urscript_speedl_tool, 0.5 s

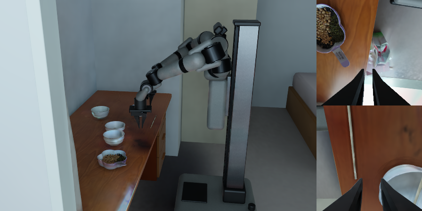R -65 744 2053, 0 100 0, -99 0 16, 24. L -82 636 1468, 0 100 0, 100 0 1, 10. Camera 845, 0 34 94, 100 0 0

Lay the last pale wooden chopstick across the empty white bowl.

speedl(in_tool([0.055, -0.080, 0.075, -0.01, 0.00, 0.00]), a=5) # right
rq_move(182) # right
speedl(in_tool([0.000, 0.000, 0.000, 0.00, 0.00, 0.00]), a=5) # left
rq_move(223) # left
